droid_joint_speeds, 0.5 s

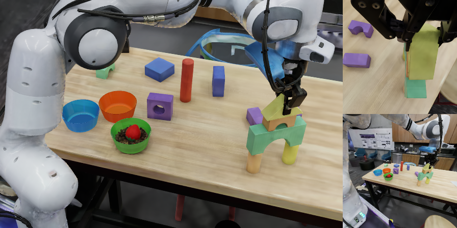R joints -18 15 -25 -95 8 109 1, 490 -409 214, -1 0 -100, -72 -70 0, 36. Camera -498 -585 983, 69 35 -64, 45 -89 0

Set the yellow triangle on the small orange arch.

[0.00, 0.00, 0.00, 0.00, 0.00, 0.00, 0.00, 0.99]
